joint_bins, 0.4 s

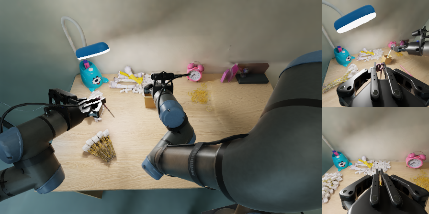R joints -49 -109 -132 25 56 28, 611 -148 183, 87 1 -49, -4 -99 -9, 8. L joints -78 -91 -141 12 46 22, 515 87 247, 68 -57 -46, -60 -79 11, 22. Camera 104 -62 775, 53 -12 -84, -20 -98 1

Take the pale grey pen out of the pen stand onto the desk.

127 140 130 114 128 128 0 128 128 128 128 128 128 0
